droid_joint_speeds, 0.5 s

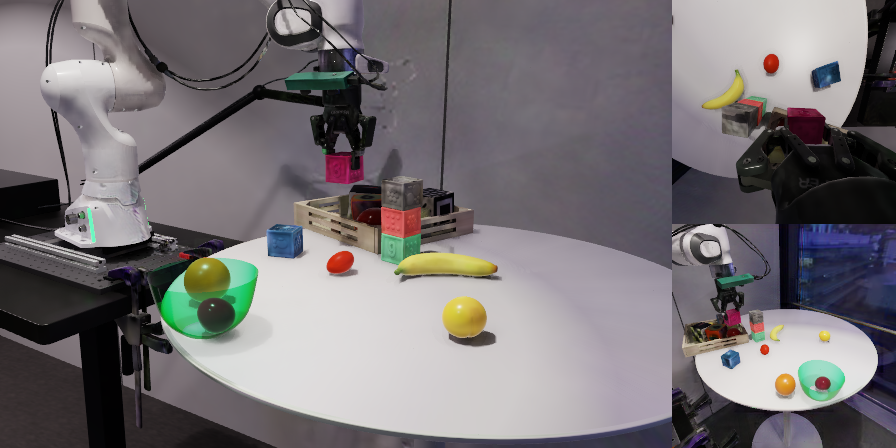R joints -18 -1 36 -131 -1 133 -68, 496 160 176, 3 -1 -100, -100 4 -3, 55. Camera 1177 -891 375, -54 81 -25, 83 55 0

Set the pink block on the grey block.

[0.05, 0.38, -0.03, 0.66, -0.23, -0.35, 0.25, 0.83]
